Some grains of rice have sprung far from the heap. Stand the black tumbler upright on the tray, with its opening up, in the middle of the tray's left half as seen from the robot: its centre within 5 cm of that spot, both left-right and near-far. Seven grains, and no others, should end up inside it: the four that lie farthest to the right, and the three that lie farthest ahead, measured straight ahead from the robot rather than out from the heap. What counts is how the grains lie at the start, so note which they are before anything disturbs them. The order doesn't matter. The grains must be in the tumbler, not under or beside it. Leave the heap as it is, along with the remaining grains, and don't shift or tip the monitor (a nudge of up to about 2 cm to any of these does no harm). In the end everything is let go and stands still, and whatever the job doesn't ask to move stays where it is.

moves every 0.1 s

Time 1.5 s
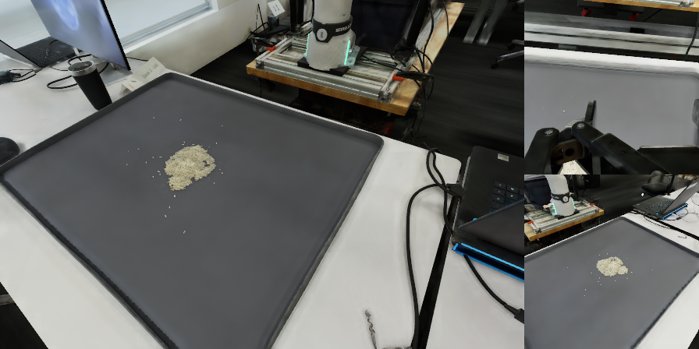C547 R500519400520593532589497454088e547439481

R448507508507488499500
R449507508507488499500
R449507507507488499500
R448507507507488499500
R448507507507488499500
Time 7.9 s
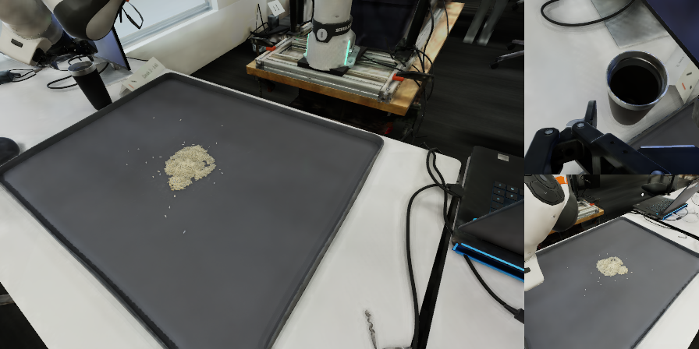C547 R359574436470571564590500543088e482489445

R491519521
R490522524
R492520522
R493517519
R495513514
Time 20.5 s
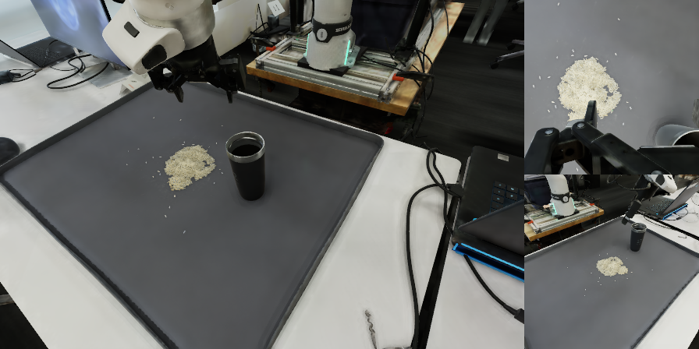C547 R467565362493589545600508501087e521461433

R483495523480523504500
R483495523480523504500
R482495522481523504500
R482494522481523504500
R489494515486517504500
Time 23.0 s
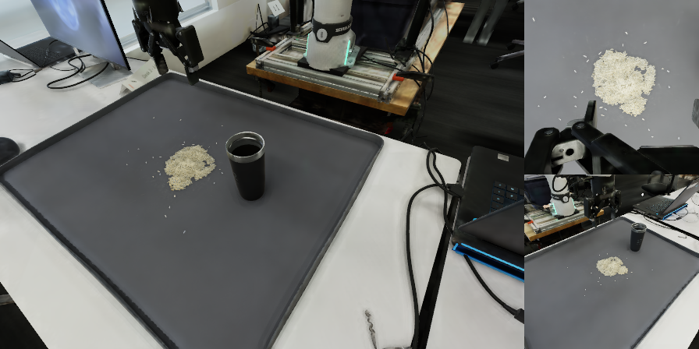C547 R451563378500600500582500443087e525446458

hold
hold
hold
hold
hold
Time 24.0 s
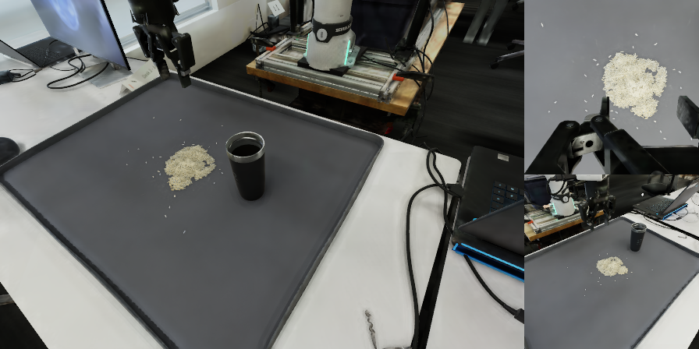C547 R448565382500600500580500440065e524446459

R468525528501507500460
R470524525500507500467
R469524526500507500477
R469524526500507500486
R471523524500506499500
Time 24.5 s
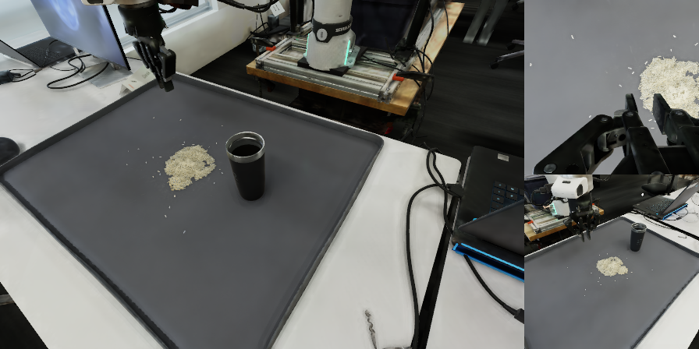C547 R436574394499600501573501431021e518448458

R470524525499506499500
R469524525499506499500
R469523523499505499500
R467523524500505499500
R465523524500505500500
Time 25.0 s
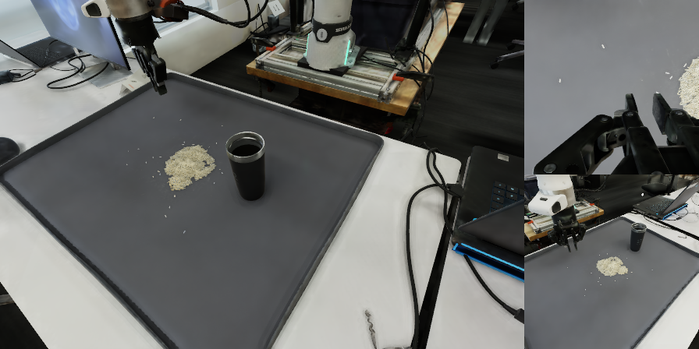C547 R426582405500600500565500424021e512451457

R465522522500505500500
R464523523499505500500
R463524523499505499500
R464523522500505499500
R464527522500505500500
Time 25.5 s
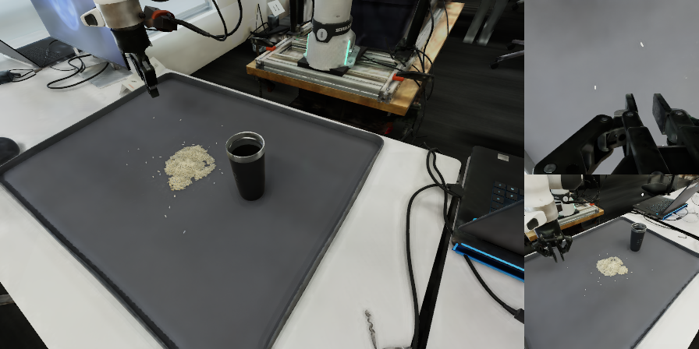C547 R417589415500600500557500418021e505455457

R465531520500505500500
R468532518500504500500
R473537514
R478538509
R482536504
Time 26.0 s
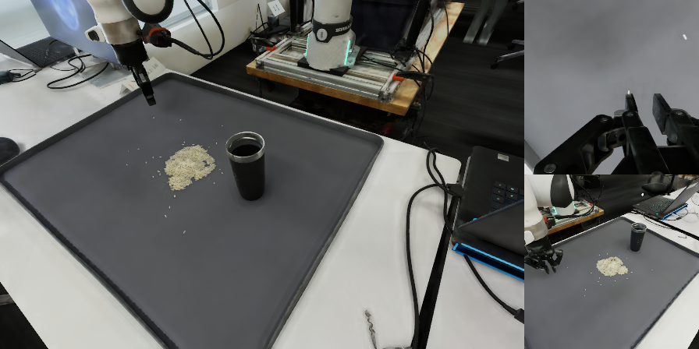C547 R408601423500600500551500414021e497462455

R485532501
R487524499
R489518498
R490514497
R491511497
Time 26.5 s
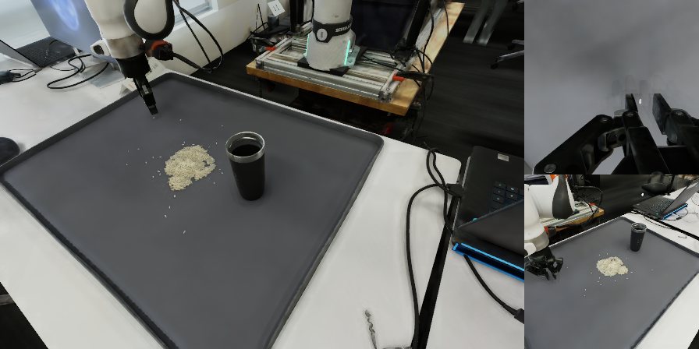C547 R406608424500600501550501414021e493467453

R492511497
R493510497
R493510496
R494509496
R494509496
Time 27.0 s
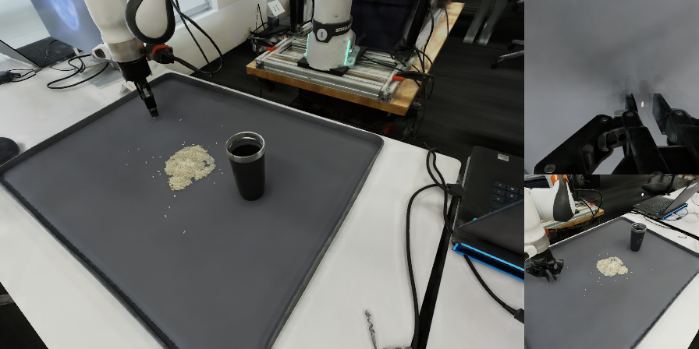C547 R406611424500600501550501414021e492469452

R494509496
R493508497
R493508497
R493508497
R494508497
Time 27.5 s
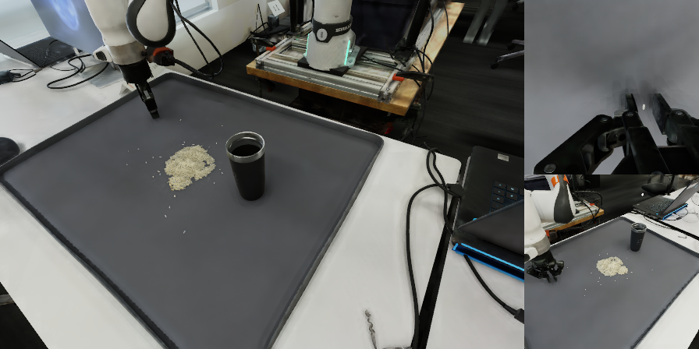C547 R406612424500600501550501414021e491469452

R494508496
R494507496
R494506496
R493505497
R493504497
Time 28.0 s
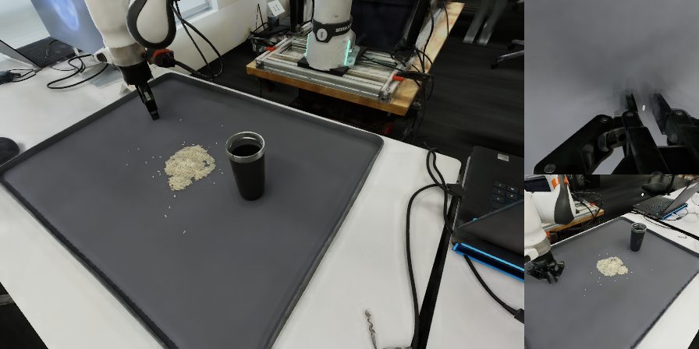C547 R406613424500600501551501414021e491470452

R494504497
R496504498
R498504499
R499504500
R500504500
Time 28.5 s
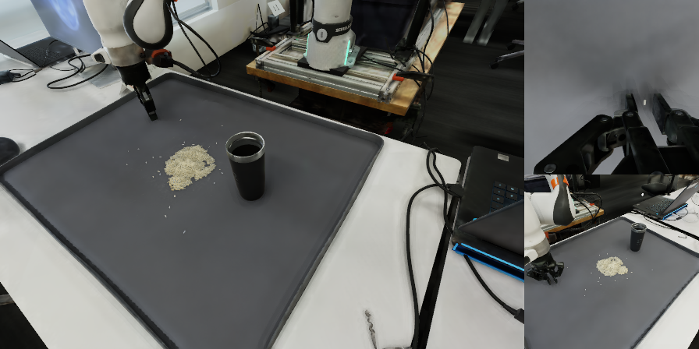C547 R405613423500600500553500415021e490471452

R500504500
R500504500
R500504500
R500504500
R500504500
R500504500
R500504500
R500504500500501499478
R500504500500501499478
R500504500500501499481
R502505501501500499491
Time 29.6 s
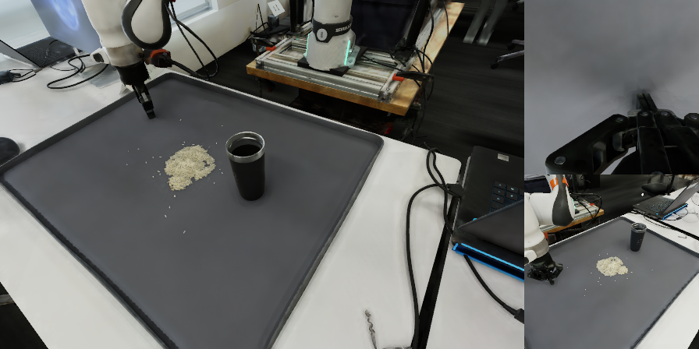C547 R404613423500600500552500415001e490471452

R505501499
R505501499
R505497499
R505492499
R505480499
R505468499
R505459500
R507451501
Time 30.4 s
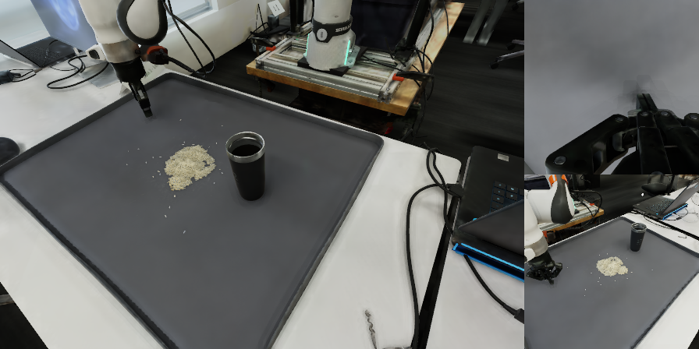C547 R402609422499600499552499415000e490470452

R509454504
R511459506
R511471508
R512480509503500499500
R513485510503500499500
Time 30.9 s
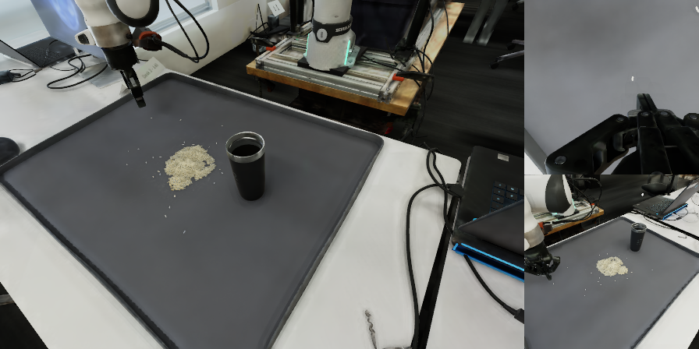C547 R402601421500600497552498415000e493466454

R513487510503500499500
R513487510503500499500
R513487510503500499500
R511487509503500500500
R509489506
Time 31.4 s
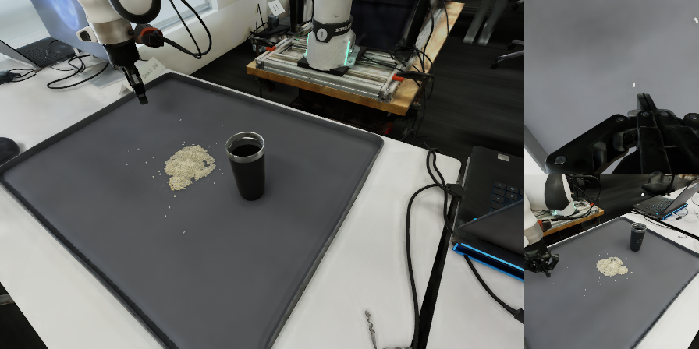C547 R403599422500600499553499415000e495464454

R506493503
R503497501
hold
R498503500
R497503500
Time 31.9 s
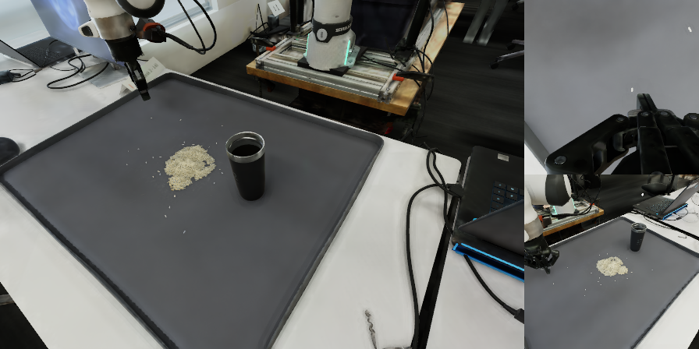C547 R406597423500600500552500415000e497462455

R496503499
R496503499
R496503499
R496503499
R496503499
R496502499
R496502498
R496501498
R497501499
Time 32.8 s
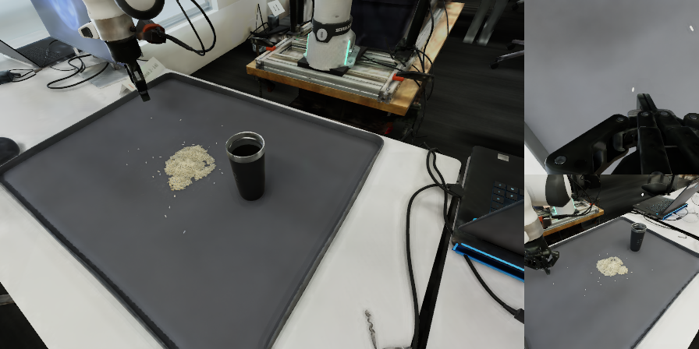C547 R405598423500600500552500415000e497463455

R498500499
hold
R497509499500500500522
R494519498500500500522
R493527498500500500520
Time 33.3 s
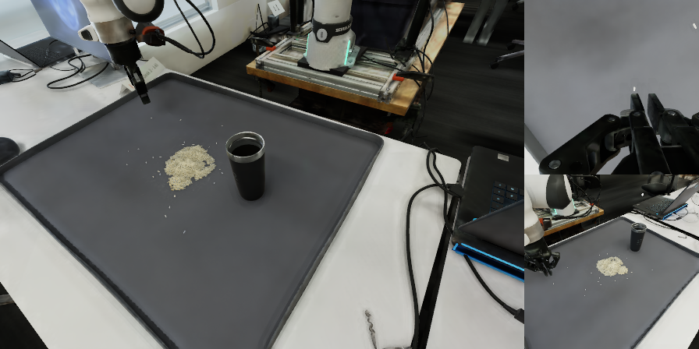C547 R405599423500600500552500415011e496464454

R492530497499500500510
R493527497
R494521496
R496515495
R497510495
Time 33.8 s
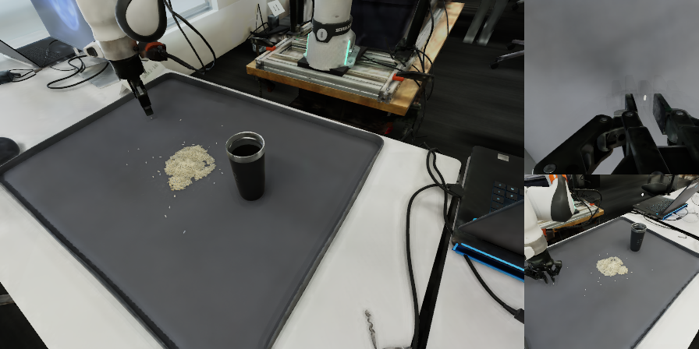C547 R403608424500600503553502415022e491470451

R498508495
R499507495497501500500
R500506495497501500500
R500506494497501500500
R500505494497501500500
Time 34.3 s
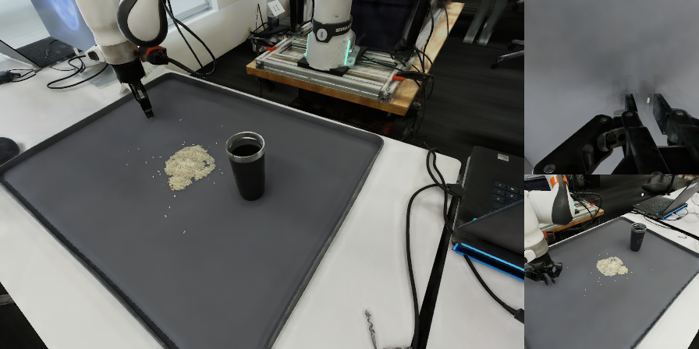C547 R402611424500600503553502415022e490471451

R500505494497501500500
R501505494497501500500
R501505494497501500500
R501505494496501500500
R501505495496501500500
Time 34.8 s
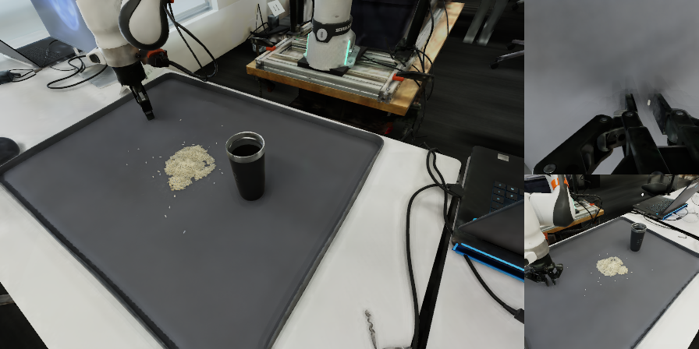C547 R402612424500600503553503415022e490472450

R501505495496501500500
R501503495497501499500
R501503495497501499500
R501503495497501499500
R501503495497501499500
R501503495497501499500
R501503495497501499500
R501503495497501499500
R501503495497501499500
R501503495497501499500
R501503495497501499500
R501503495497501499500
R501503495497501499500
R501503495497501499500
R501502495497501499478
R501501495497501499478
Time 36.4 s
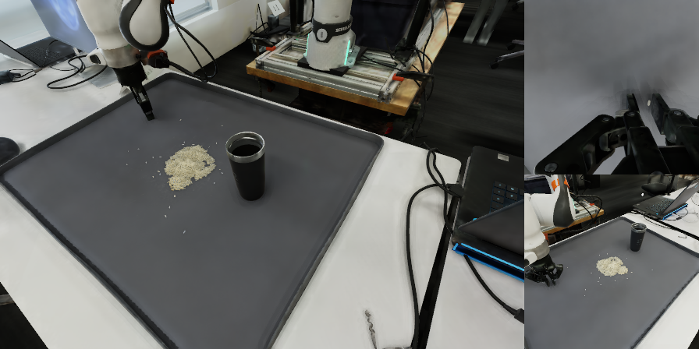C547 R402613424500600503553503415019e489472450

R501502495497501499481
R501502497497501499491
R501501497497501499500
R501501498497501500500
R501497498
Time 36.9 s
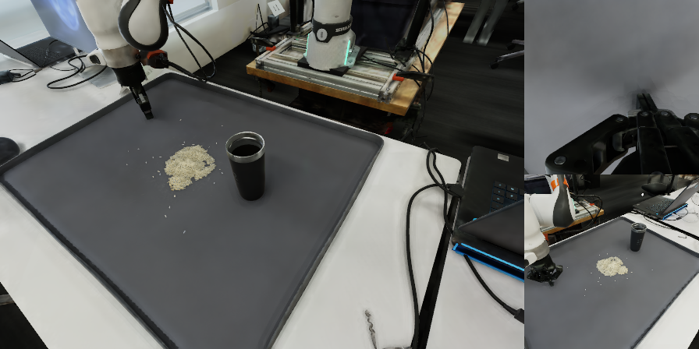C547 R402613423500600502552501415001e489472451

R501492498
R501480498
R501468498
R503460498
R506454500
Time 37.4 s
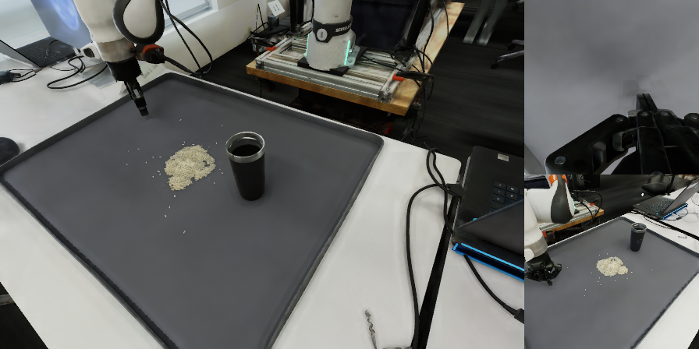C547 R400607422498600500552501415001e490470452

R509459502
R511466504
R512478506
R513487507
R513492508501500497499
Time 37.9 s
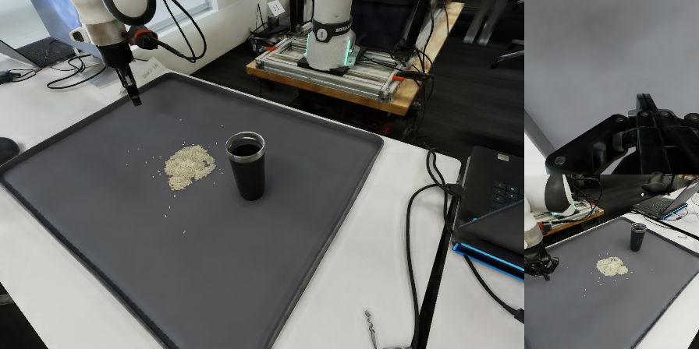C547 R399599420498600499552500415001e493466454

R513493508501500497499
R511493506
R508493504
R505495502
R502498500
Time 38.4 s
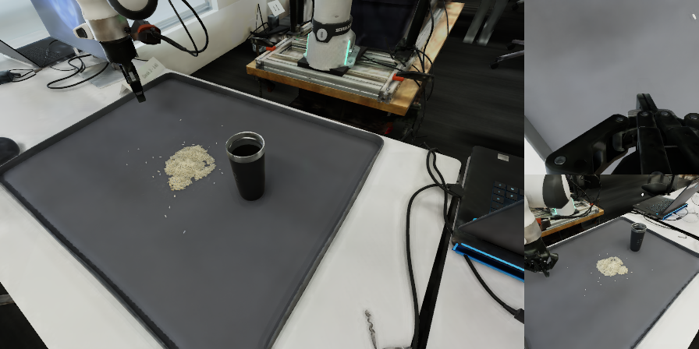C547 R402598422501600499551499414001e495464455

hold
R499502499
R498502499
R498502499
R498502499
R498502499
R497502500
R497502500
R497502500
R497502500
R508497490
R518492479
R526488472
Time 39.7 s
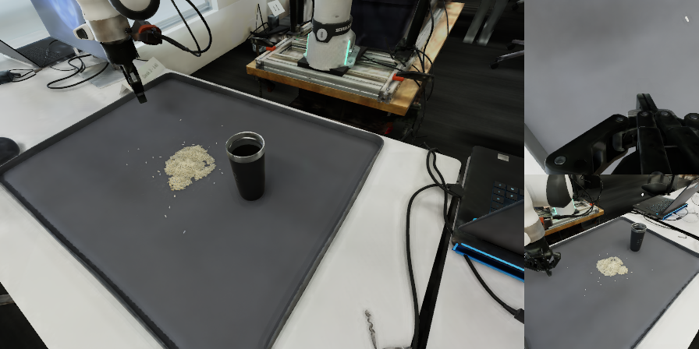C547 R404597421501600500553499415001e496464454

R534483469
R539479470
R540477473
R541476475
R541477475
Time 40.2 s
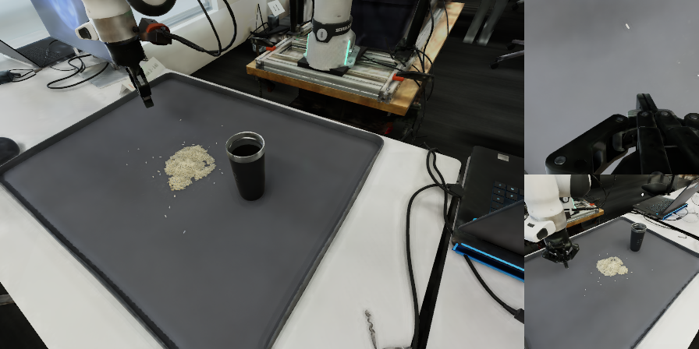C547 R416592406500600500554500416001e503459451

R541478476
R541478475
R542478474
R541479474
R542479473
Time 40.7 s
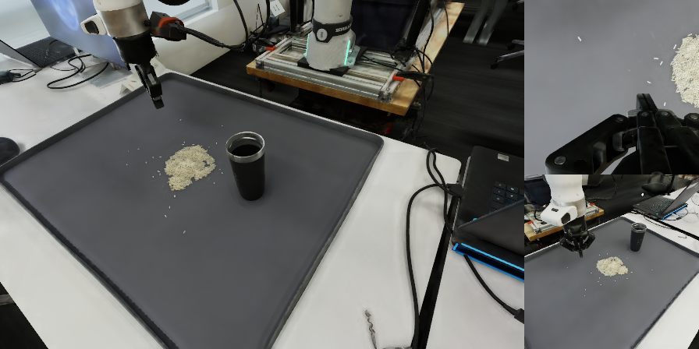C547 R427587396500600500554500416001e510455450

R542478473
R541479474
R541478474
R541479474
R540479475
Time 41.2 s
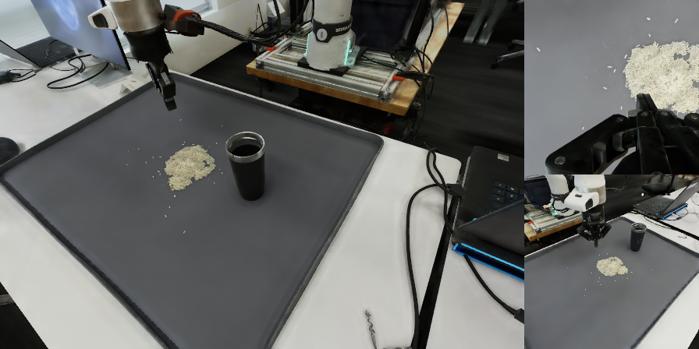C547 R441581383500600500554500416001e517452450

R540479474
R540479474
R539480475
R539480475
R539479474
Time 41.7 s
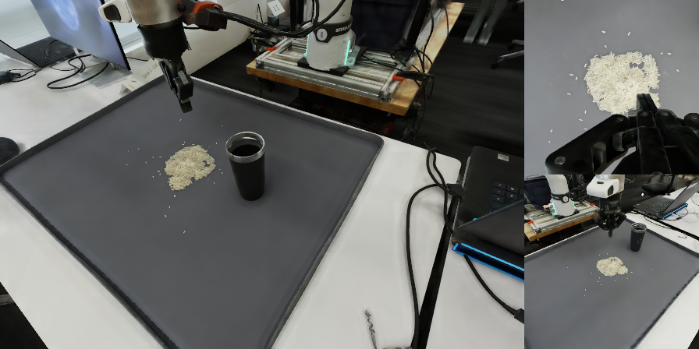C547 R454575372500600500554499416001e522450450

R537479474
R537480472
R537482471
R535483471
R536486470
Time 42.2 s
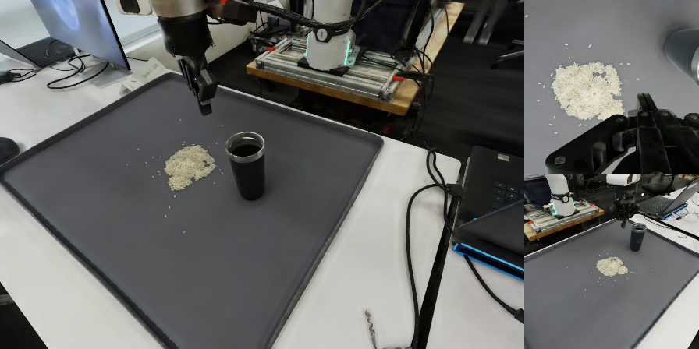C547 R467571360500600499554499416001e526449449

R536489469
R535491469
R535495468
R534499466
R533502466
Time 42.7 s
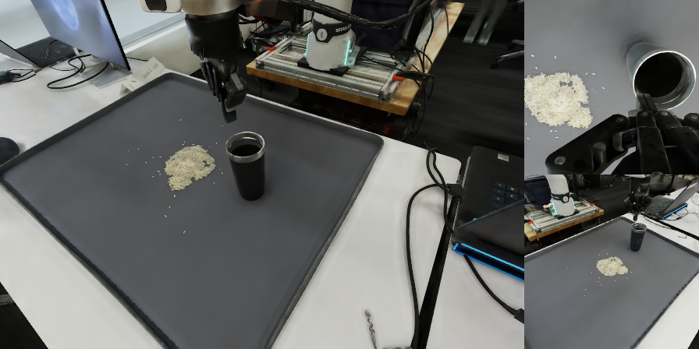C547 R480568349500600499554499416001e529449447

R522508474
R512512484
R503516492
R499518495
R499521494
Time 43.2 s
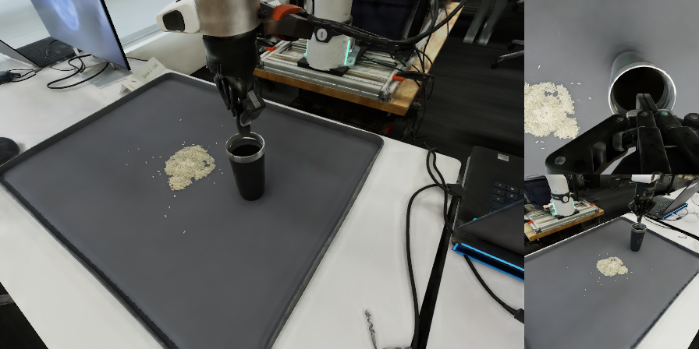C547 R485573346501600501554500416001e529452443

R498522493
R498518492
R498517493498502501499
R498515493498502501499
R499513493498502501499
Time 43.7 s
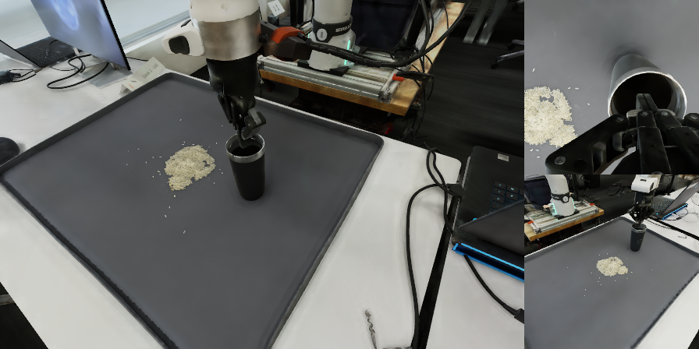C547 R485580346501600502554501416001e527454440

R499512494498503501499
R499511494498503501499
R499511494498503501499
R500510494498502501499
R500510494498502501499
